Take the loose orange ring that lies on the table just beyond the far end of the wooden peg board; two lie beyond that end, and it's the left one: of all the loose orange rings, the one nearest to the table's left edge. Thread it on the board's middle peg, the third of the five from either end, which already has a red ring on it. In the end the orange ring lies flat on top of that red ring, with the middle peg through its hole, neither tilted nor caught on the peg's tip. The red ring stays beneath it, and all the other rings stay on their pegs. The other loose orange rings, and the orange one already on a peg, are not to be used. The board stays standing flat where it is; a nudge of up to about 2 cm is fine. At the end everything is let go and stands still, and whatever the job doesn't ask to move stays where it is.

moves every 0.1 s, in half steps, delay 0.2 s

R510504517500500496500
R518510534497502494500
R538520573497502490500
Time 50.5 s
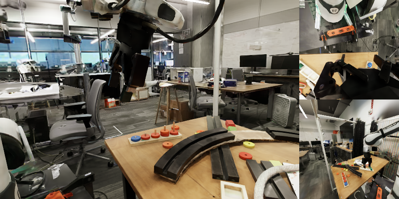C512 R479520347465593509455475586082e410418276

R553528607495504488500
R569536640495504488500
R581542661493506489500
R588548672493506489500
R590550676493506489500
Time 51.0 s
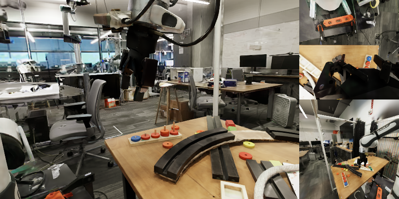C512 R486523360473596508453480586082e418415283

R591552678493506489500
R592552678493508489500
R594552677493506487500
R598552675492506485500
R598558673492506483500
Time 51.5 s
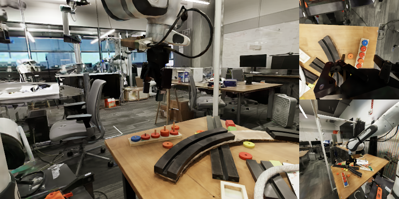C512 R500531390483598506454487588082e439412307

R596566671492506483500
R591582662492506485500
R586594652495506486500
R575604627495506486500
R565608606495506486500
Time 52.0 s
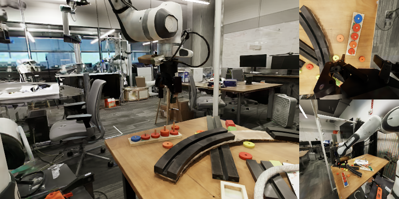C512 R516544421494600502455496589082e458423332

R552598579497504490500
R542586560497504494500
R534564541
R529544529
R522522520
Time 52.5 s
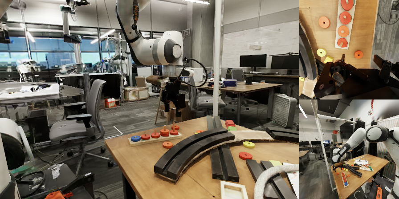C512 R523562434498600500456499590082e468436347

R518506514
R513496511
R511492509
R511494505
R508496503
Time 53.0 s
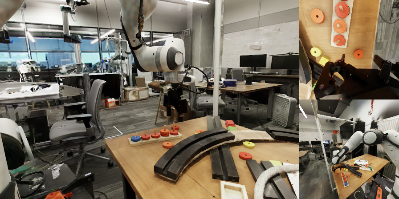C512 R525567437498600500457499590082e470440350

R508496501
R504498502
hold
hold
hold
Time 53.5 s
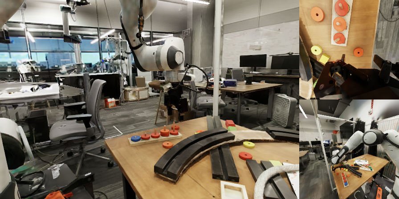C512 R526566437499600500457500590082e470441351

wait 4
R500514504
R501526508
R501528508
R501532510502500500494
R503530510502500498494
R503526508502500498495
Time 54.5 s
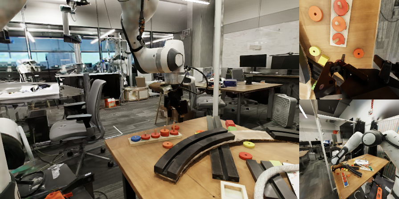C512 R525569438499600499457501590082e470442352

R503520506
R503518506
R505518506
R504514504
R502514504502500500494
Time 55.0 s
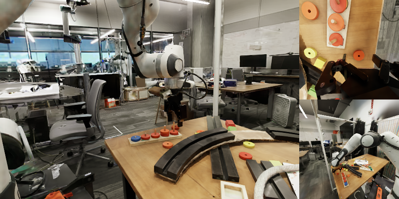C512 R525573438499600499457501590076e471445353

R502512504502500500494
R502508504502500500474
R502504504502500500479
R502502504502500500482
R502500504502500498491
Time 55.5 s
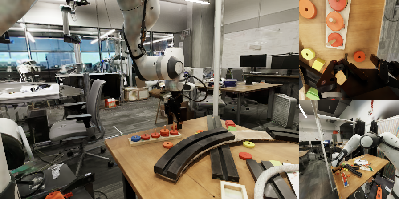C512 R526576438499600499457501590063e472446354

hold
hold
hold
hold
hold
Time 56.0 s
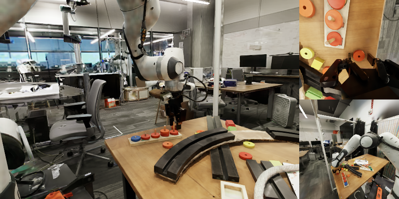C512 R526576439500600500457500590049e472446354

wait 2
R498500498500500500460
R498500498500500500460
R498500498500500500460
R500500498500500502462
R498500496500500502465
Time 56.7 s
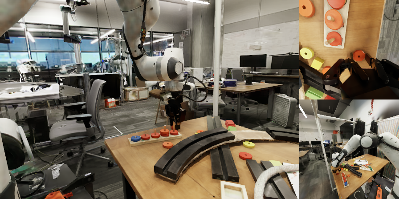C512 R526576439500600500457501590037e472446354

R498500496500500502465
R498500496500500502465
hold
hold
hold
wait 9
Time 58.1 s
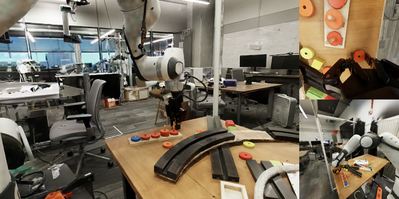C512 R526576439500600500458500591036e472446354

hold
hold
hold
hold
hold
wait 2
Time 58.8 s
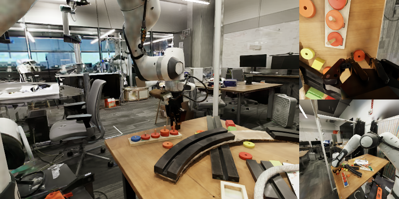C512 R526576438500600500457500590036e472446354

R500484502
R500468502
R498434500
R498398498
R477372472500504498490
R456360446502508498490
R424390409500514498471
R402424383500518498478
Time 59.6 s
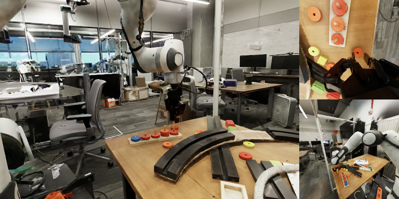C512 R524565438499600500458500591025e469440350

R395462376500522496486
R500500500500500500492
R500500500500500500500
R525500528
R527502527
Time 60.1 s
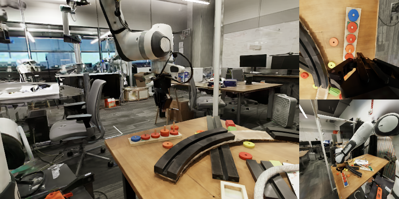C512 R510556421497600497462501593000e459425338

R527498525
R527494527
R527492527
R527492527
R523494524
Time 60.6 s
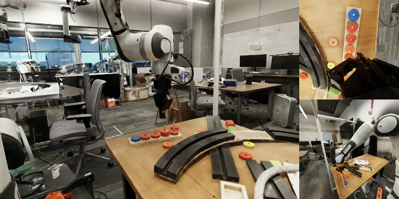C512 R510557422497600497462501592000e460426338

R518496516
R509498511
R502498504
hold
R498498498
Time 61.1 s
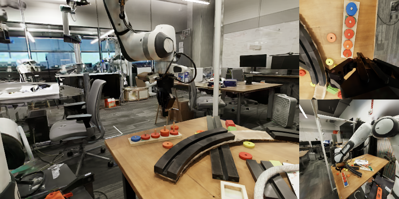C512 R513556425497600498462501593000e461428340

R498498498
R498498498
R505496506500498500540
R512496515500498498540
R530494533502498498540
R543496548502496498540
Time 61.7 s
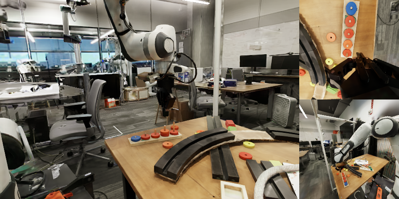C512 R514556425497600498462501592006e462428341

R556504561502496498540
R563514568500494498540
R554534561500494498540
R545552550500494498537
R532560533500496496529
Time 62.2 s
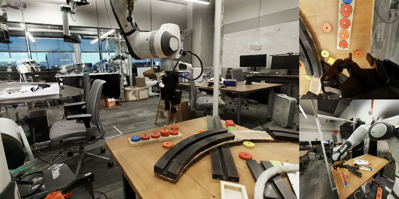C512 R521554433498600499460500591049e464432344

R522560520500496496520
R515546513502498496512
R513534511501498494500
R513520509503498494500
R513510509503498494500
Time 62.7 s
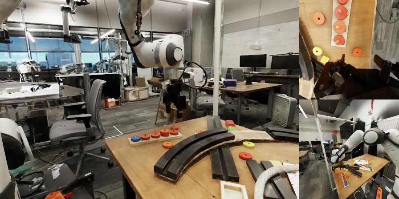C512 R524564437498600498458500591082e469439350

R513504507503498494500
R511502507
R511502505
R511504505
R508504503
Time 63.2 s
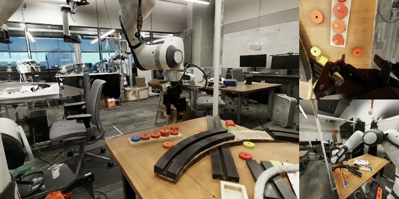C512 R524565438498600499458500591082e469440351

R506504499
R502504498
hold
hold
hold
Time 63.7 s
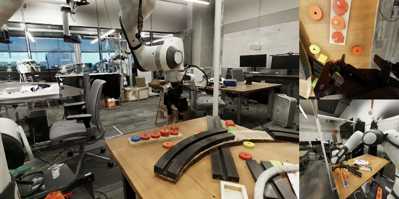C512 R526566439500600500456500590082e469441351

hold
R496514496
R494528497
R494528497
R496532498498502500494
R498530498498502500494
R498526500500502500495
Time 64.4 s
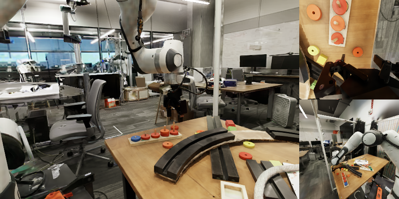C512 R525569438500600500456500590082e470442352

R500522502
R500518502
R500518500
R500514500
R500514502500502500494
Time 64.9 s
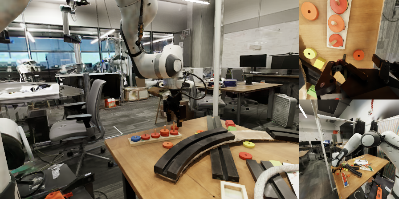C512 R525573438500600500456500590076e470444353

R500512502500502500494
R500508502500502500474
R502506502500502500479
R502502502500502500482
R502500502500502500491
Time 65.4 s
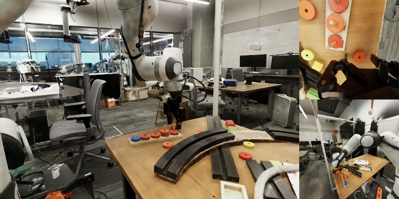C512 R525576438500600500456500590063e471445354

hold
hold
hold
hold
hold
hold
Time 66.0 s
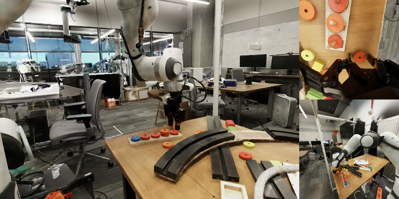C512 R525576438500600500457500590049e471445354

hold
R500500502500500500460
R500500502500500500460
R500502502500500500460
R500502502500500500462
R500502500500500500465
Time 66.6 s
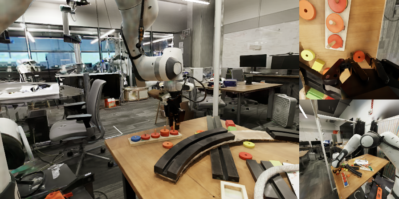C512 R525576438500600500457500590037e471445354

R500502500500500500465
R500502500500500500465
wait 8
R500486500
R500470500
R498434498
R495400494
R468372463498504502490
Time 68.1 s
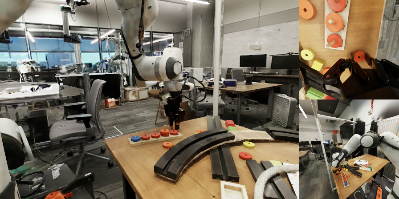C512 R525575439501600501457500590036e470444354

R443356433496508502490
R409384393496514502490
R381418361496516504490
R372458348496518504490
R376482350498520502490
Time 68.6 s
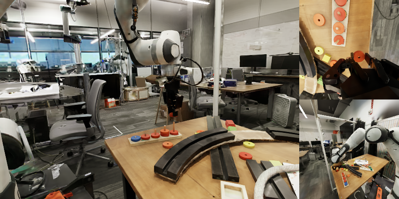C512 R521558435501600501461500592036e465435347

R397504374502520502490
R417518394502518502490
R444522425502512500490
R465522449502506500490
R479508470
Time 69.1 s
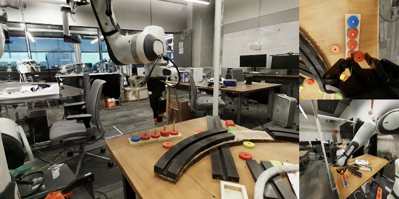C512 R504559416500600499471501596036e456423336

R488496479
R490490485
R492488485
R490488485
R490488485
